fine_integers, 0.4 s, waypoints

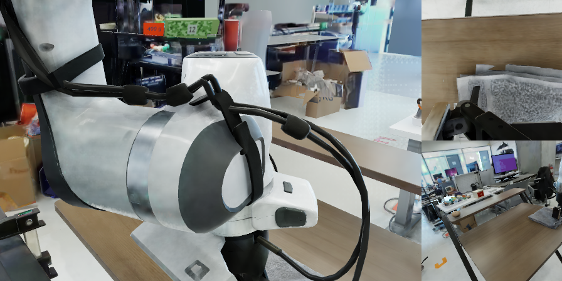R 518 -130 10, 10 -1 -100, 0 100 -1, 86. Camera 252 -398 395, 59 73 -34, 78 -62 0
51801,-13022,975,58,30437,-155,8552

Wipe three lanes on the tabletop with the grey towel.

58432,-12249,-681,53,30508,13,8453
